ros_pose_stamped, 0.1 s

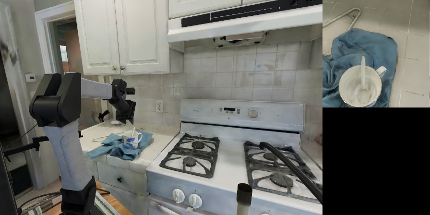R 356 204 204, 69 40 -60, 49 -87 -1, 38. Camera -123 -447 455, 73 64 -22, 65 -76 -3
pose: {position: {x: 0.3560, y: 0.2043, z: 0.2042}, orientation: {x: -0.866, y: -0.228, z: -0.429, w: 0.116}}
gripper: {position: 0.0375}

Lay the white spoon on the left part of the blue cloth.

pose: {position: {x: 0.3590, y: 0.2083, z: 0.1928}, orientation: {x: -0.869, y: -0.239, z: -0.419, w: 0.113}}
gripper: {position: 0.0374}
